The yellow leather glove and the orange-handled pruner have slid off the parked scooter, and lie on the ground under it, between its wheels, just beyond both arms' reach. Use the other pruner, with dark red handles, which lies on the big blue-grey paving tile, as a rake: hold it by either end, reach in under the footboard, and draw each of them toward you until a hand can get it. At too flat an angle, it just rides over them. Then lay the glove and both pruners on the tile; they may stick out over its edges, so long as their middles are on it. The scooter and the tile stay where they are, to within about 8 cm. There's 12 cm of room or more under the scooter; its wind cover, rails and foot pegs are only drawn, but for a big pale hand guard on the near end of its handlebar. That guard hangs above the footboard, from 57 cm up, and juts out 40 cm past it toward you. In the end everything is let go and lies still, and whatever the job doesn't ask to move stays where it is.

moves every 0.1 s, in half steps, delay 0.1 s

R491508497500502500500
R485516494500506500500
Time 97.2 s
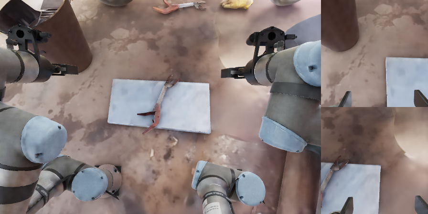C570 R569626325500589546600500501088 L419625328499588548600501500088

R476524492500508500500
R470530491500510500500
R472528490500508500500
R470530491502508500500
R470530491502508500500
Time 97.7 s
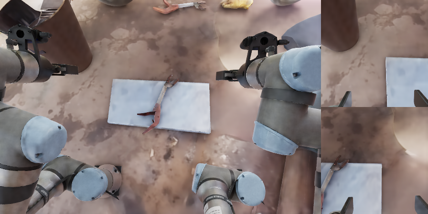C570 R565629324502589545600500497088 L419625328499588548600501500088

R470532489502510500500
R468534489502510500500
R468534489500510500500
R466534489500510500500
R466536489500510500500
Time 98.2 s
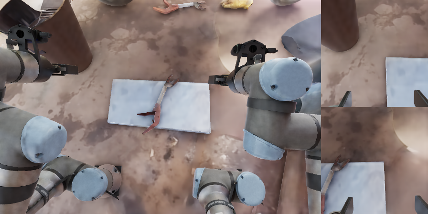C570 R560634322504589546600499492088 L419625328499588548600501500088

R470532491500510500500
R470532491500510500500
R470532491500510500500
R468534489500510500500
R468536489500510500500
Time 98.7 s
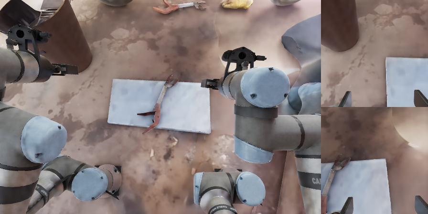C570 R555639320507589546599499486088 L419625328499588548600501500088

R466536489502510500500
R466536489502510500500
R466536489502510500500
R468534489500510500500
R468534489500510500500
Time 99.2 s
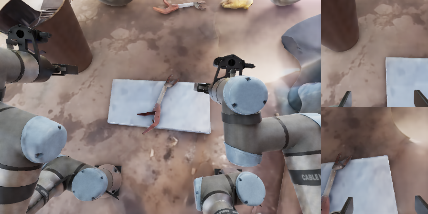C570 R550645319509588546598500481088 L419625328499588548600501500088

R468534489500510500500
R468536489500510500500
R466536489500512500500
R466536489500512500500
R466536489500512500500
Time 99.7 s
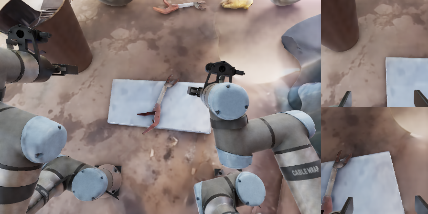C570 R546650317512588545597500475088 L419625328499588548600501500088

R466536489500510498500
R468536489502510498500
R468536489502510498500
R468536489502510500500
R466536489500510500500
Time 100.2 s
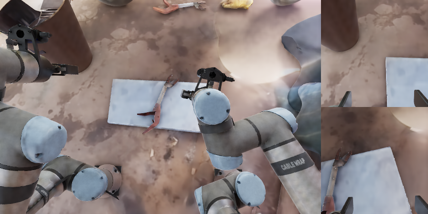C570 R541655316515588545595499470088 L419625328499588548600501500088

R466536489500510500500
R466536487500510500500
R466536487500510500500
R466536487500510500500
R468534489500510500500
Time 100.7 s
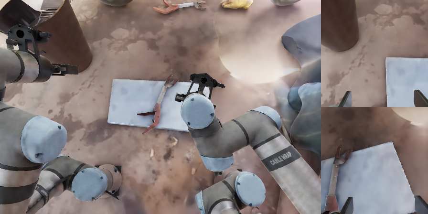C570 R536660314517588544594499465088 L419625328499588548600501500088

R468534489500510500500
R468534489502510500500
R466534489502510500500
R466536489502512500500
R466536489500512500500
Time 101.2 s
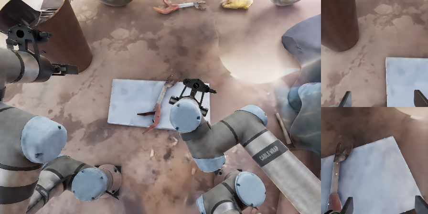C570 R531665312520588544592499460088 L419625328499588548600501500088

R466536487500512500500
R466536487500510500500
R468532489500510500500
R468532489502510500500
R468532491502510500500
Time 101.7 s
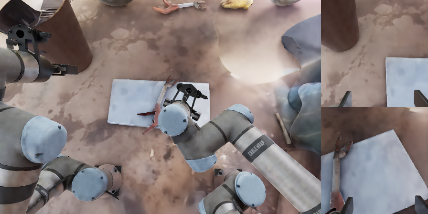C570 R527670311522588542589499455088 L419625328499588548600501500088

R468532491502510500500
R466534489502510500500
R466534489500510500500
R466534489500510500500
R466534489500510500500
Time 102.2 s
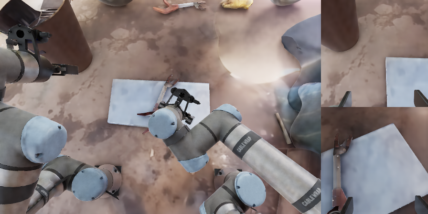C570 R521676309525588541587499450088 L419625328499588548600501500088

R466532489500510500500
R466532489502510500500
R466532489502510500500
R466534489502510500500
R464534490502510500500
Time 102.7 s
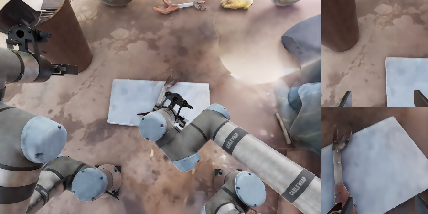C570 R517680307527587540584499446088 L419625328499588548600501500088

R464534490500510500500
R464534490500510500500
R464534490500510500500
R466534489500510500500
R466534489500510500500
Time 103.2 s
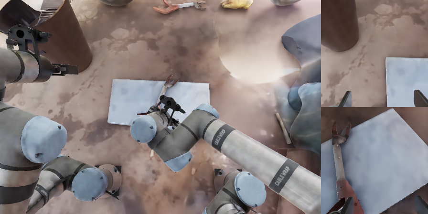C570 R511686305529587539581499441088 L419625328499588548600501500088

R468534489502510500500
R466534489502512500500
R466534489502512500500
R466534489502512500500
R466534489500510500500
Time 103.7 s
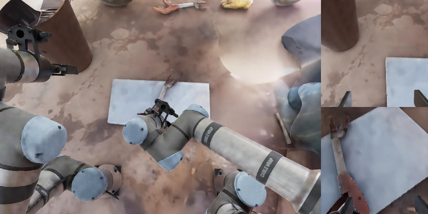C570 R507691304531587538577500437088 L419625328499588548600501500088

R466534489500510500500
R466534489500510500500
R466534489500510500500
R466534489500510500500
R466534487500510500500
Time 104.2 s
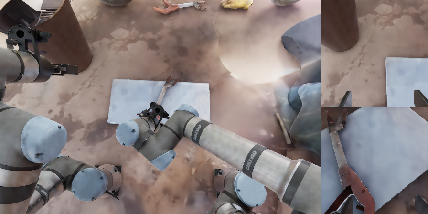C570 R502696302533587536574500433088 L419625328499588548600501500088

R466534487500510500500
R468532489500510500500
R470530489500510500500
R472528490500508500500
R474526492500508500500
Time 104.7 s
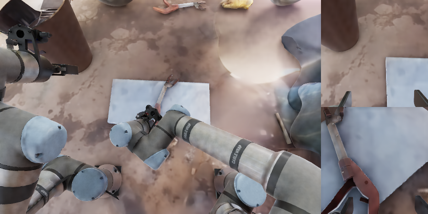C570 R497701301535587535570500429088 L419625328499588548600501500088

R476524492500506500500
R481520493
R481518493500506500500
R483516495
R485516494
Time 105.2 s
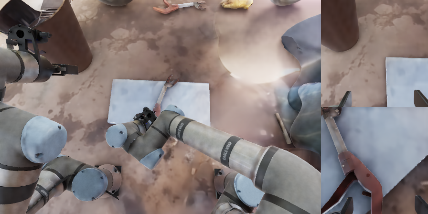C570 R494704300536587534568500427088 L419625328499588548600501500088

R485514496500504500500
R487514496
R487512496
R489510496500504500500
R489510496
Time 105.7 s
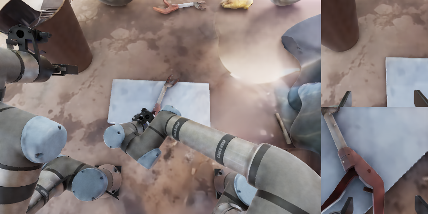C570 R493706299537587533567500426088 L419625328499588548600501500088

R489508496
R491508497
R491508497
R491508497500502500500
R491506497
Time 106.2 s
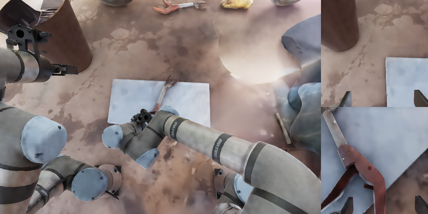C570 R492707299537587533566500425088 L419625328499588548600501500088

R491506497
R493506497
R493506497500502500500
R493506497
R493506497
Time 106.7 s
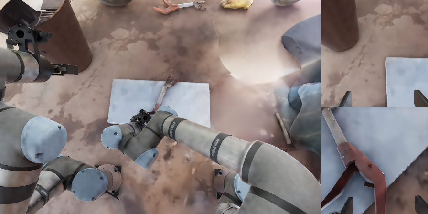C570 R491708299538587532565500424088 L419625328499588548600501500088

R491506497
R494506499
R494504499
R496504499
hold
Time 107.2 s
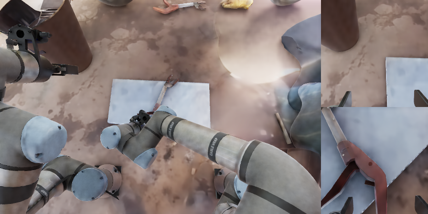C570 R490709298538587532565500424088 L419625328499588548600501500088

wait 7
R500510500
R500522500
R502534500
R502542498
R504542497
